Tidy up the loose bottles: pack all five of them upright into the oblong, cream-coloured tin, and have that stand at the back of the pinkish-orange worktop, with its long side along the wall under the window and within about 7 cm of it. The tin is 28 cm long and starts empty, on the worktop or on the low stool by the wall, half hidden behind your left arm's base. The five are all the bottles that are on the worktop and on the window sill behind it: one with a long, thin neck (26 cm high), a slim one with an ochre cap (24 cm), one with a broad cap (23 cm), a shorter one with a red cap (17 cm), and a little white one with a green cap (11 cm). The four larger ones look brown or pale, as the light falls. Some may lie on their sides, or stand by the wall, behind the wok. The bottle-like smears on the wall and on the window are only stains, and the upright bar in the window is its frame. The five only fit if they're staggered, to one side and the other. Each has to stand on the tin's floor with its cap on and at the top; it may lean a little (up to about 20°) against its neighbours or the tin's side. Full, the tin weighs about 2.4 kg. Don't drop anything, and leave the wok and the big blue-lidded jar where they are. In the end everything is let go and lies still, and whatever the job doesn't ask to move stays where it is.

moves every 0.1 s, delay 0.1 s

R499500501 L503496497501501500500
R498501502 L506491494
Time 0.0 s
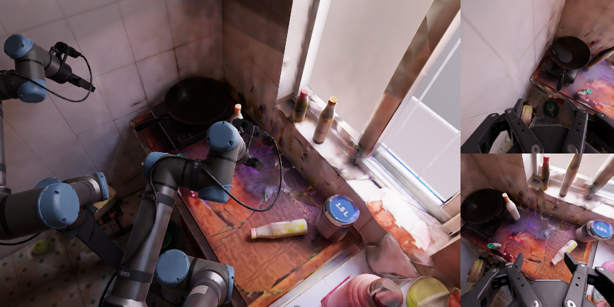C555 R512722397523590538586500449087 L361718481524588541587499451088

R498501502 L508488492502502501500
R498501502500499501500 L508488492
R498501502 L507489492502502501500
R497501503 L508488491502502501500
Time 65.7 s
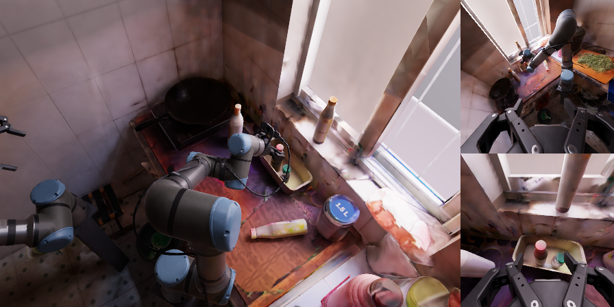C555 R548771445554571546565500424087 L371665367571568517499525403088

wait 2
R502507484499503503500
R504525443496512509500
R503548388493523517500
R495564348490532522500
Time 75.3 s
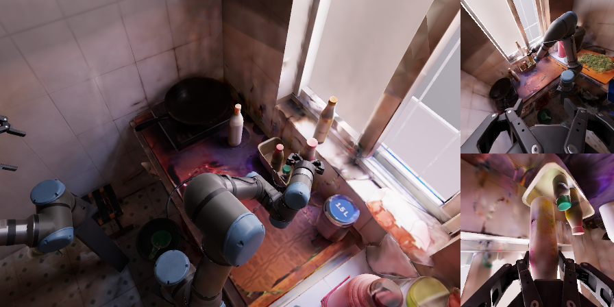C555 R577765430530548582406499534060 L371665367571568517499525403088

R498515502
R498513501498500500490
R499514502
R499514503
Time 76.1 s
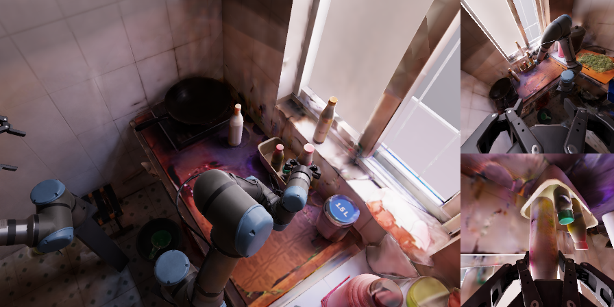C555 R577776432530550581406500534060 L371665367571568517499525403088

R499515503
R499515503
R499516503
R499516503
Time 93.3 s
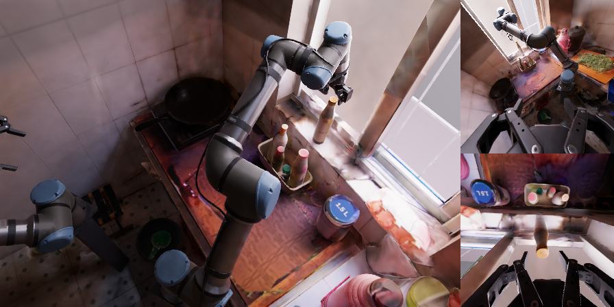C555 R596713458520597514442501581068 L371665367571568517499525403088

R503514502
R504516502
R503512502
R502508501
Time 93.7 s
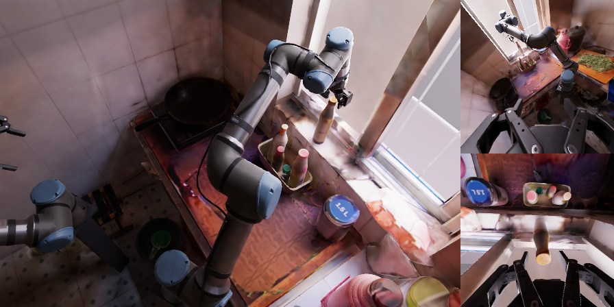C555 R597719459519597514442500581068 L371665367571568517499525403088

R501503500500500499460
R500499499500500499460
R500498499500500500460
R499498500500499500460
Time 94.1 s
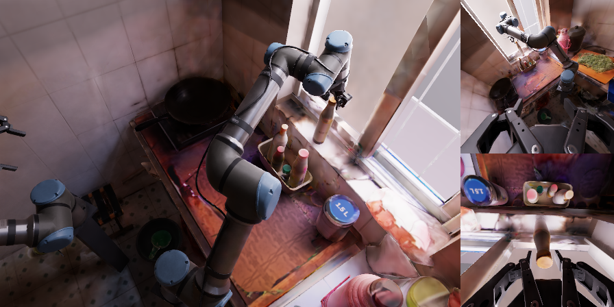C555 R597720459520597513442501581038 L371665367571568517499525403088

R500498500500499500462
R500500500500500500468
R500499500500500500468
R500499500500500500468
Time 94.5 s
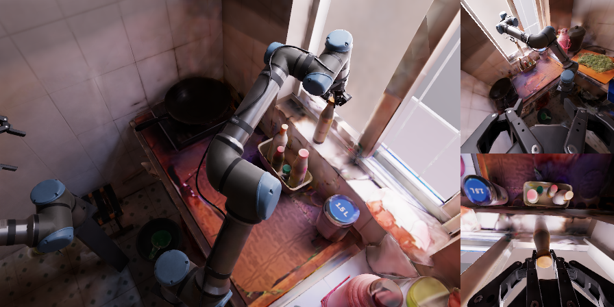C555 R597720459520597513442501581032 L371665367571568517499525403088

hold
hold
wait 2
R499496499
R498492498
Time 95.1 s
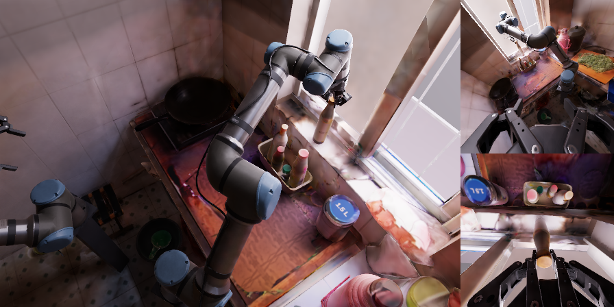C555 R597719459520597513441501581032 L371665367571568517499525403088

R495475497
R492461495
R494469497
R497488499
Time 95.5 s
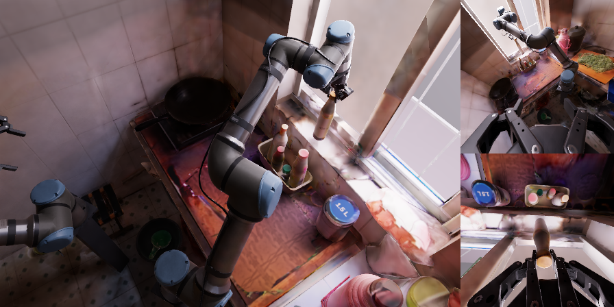C555 R595708458520597514441501581032 L371665367571568517499525403088

hold
hold
hold
R498501500500498500490
R493501500500494500490
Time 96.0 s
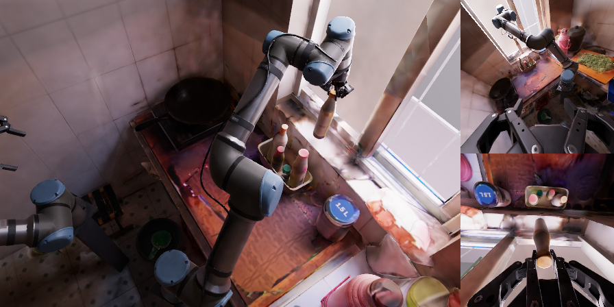C555 R595709458520597513441501581032 L371665367571568517499525403088

R485502499500487501490
R477502498500480501490
R470505495499475501490
R466508492500472500490
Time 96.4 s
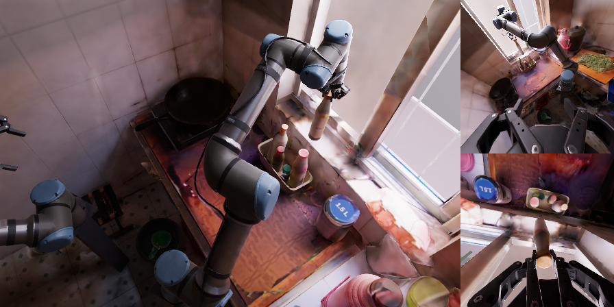C555 R588711457515598516425501566032 L371665367571568517499525403088

R463510489500471500490
R462513487501471500490
R463513487501472500490
R467513486502476499490
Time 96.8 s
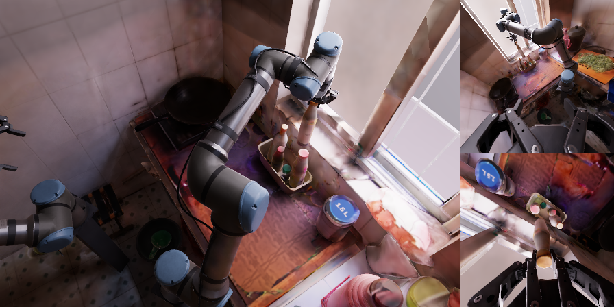C555 R574716453508598521406500534032 L371665367571568517499525403088

R474510488502481499490
R483507492501489499490
R492502497501495500490
R497499500
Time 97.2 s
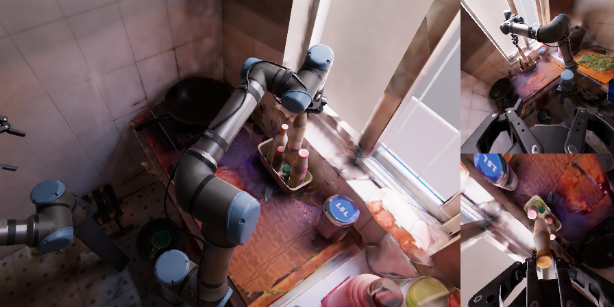C555 R567720450505597523401501517032 L371665367571568517499525403088

R499498500
hold
hold
hold
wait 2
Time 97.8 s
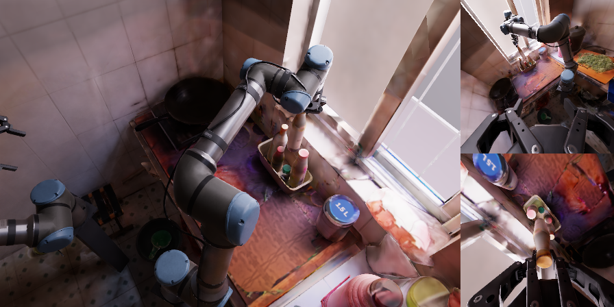C555 R567719450504597524401500517032 L371665367571568517499525403088

R502513500
R506544501
R507571499
R505566497
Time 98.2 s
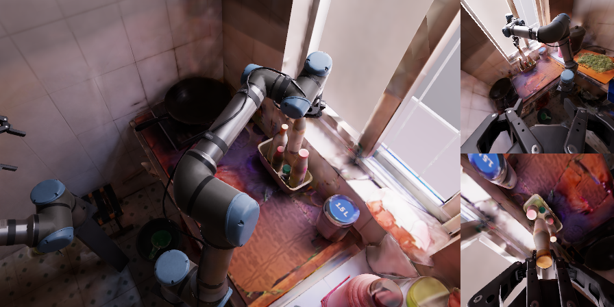C555 R569733450505597524401501517032 L371665367571568517499525403088

R502534497
R500508499
hold
hold
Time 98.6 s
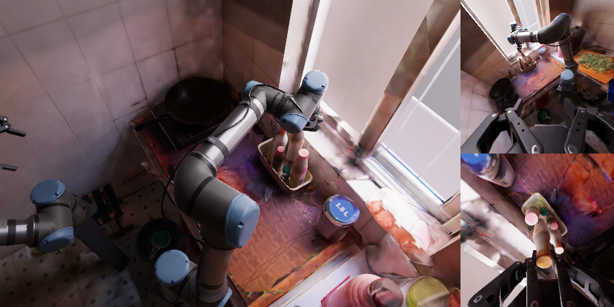C555 R569741449505597524401501517032 L371665367571568517499525403088

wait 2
R499506499
R498512499
R498517498
R498516498499500500490
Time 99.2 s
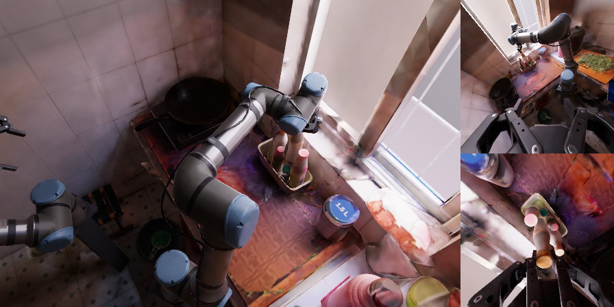C555 R569744449504597524401500517032 L371665367571568517499525403088

R498514498
R499514499
R499516500
R500517501
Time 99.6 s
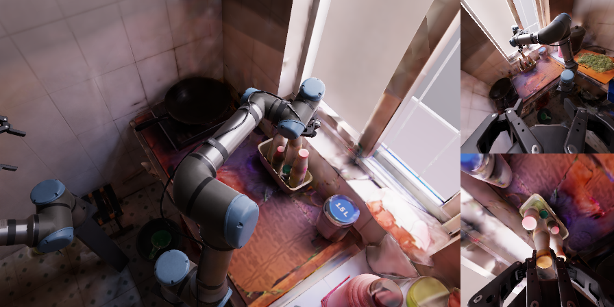C555 R568749448504597523401501517032 L371665367571568517499525403088

R500518501
R500519501
R500518500
R499518501
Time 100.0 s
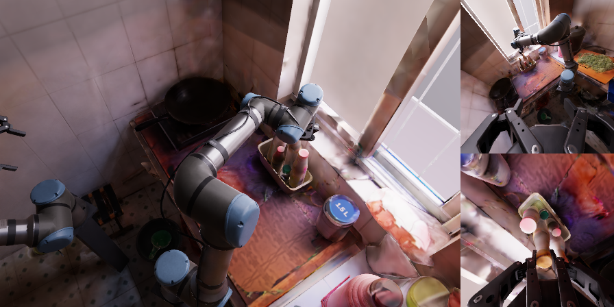C555 R568755448504597523401501517032 L371665367571568517499525403088

R499517501
R499518502
R499518501
R498518501
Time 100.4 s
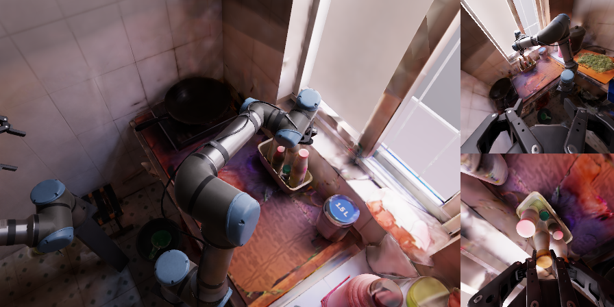C555 R568761449504597523401501517032 L371665367571568517499525403088

R499514501
R499511501
R500508501
R500508500
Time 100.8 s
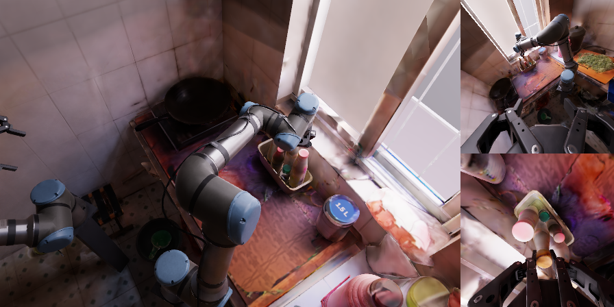C555 R567765449504597523401501517032 L371665367571568517499525403088

R500505501500500500514
R500504500500500500513
R500503500499500500513
R500503500499500500508
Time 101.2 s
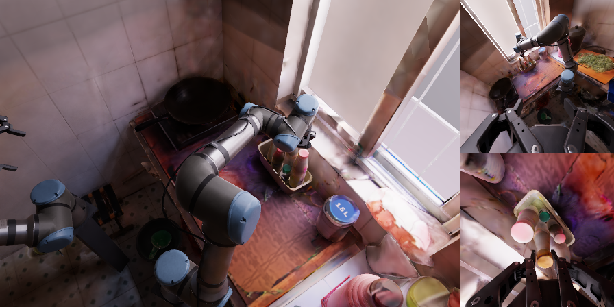C555 R567766449505597523401501517045 L371665367571568517499525403088

R500502500
R500503500
R500502500
hold
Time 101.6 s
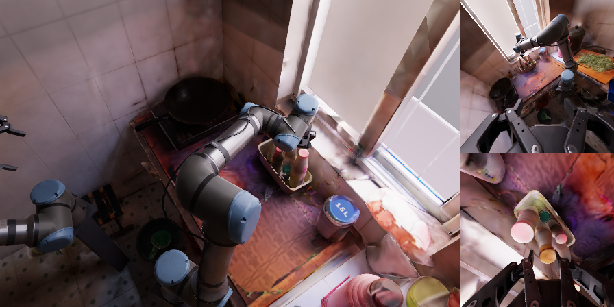C555 R567766449505597523401501517045 L371665367571568517499525403088

hold
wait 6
R499494498
R499489497
R498469492501500500540
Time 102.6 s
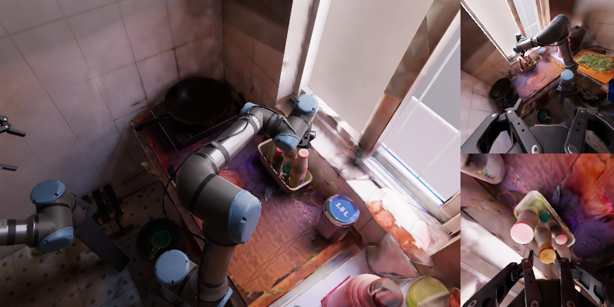C555 R567765448504597522401501517045 L371665367571568517499525403088

R499454489501500500540
R489442485501500500540
R480443484500500500529
R468445480500500500517
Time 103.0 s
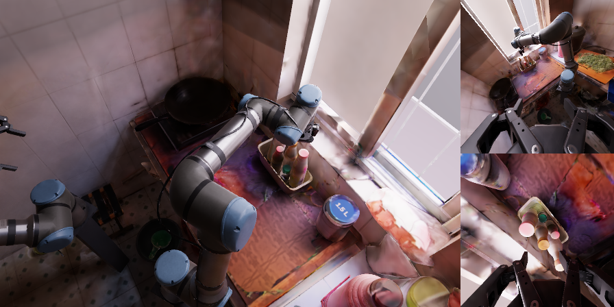C555 R563747444504597523401500517081 L371665367571568517499525403088

R464448478500500499506
R460451476
R460452475
R475470484
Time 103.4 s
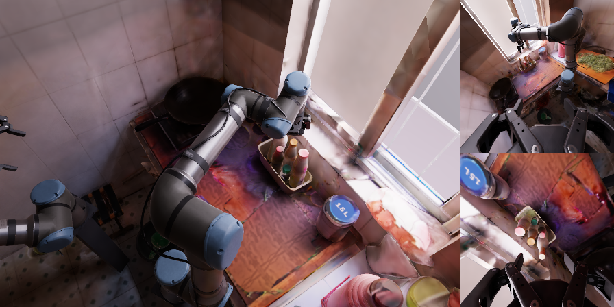C555 R549729435505597522401501517087 L371665367571568517499525403088

R490487493
hold
hold
hold
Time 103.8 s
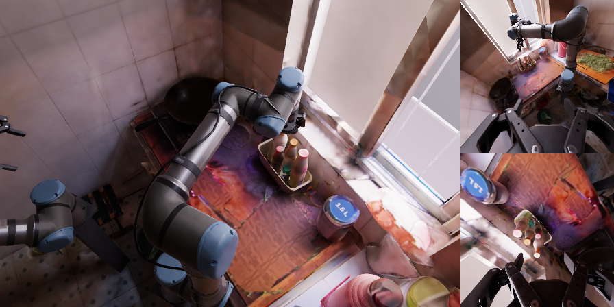C555 R547725434505597522401501517087 L371665367571568517499525403088

hold
hold
hold
hold
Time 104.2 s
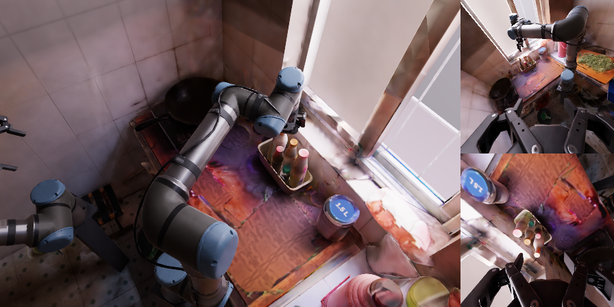C555 R547725434505597522401501517087 L371665367571568517499525403088

hold
hold
hold
hold
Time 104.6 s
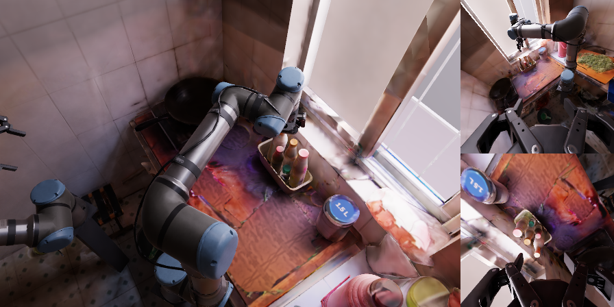C555 R547725434505597523401501517087 L371665367571568517499525403088

hold
hold
hold
hold
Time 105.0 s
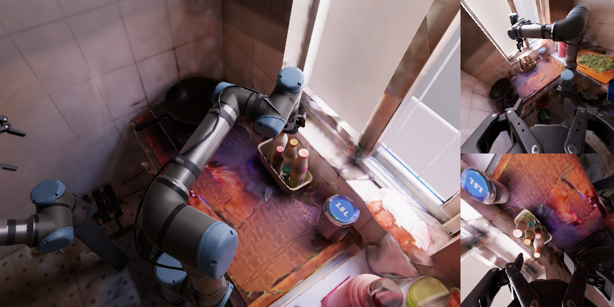C555 R547725434505597523401501517087 L371665367571568517499525403088

done
